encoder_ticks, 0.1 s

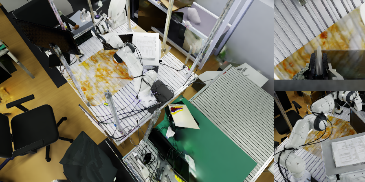R joints 5 56 -19 -47 12 109 70, 813 -66 217, 12 -8 -99, -53 -85 1, 13. Camera -579 590 1745, 35 -29 -89, -64 -77 0
2109,2690,1836,1510,2180,3284,2839,13

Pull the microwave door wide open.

2100,2710,1838,1550,2185,3270,2846,0
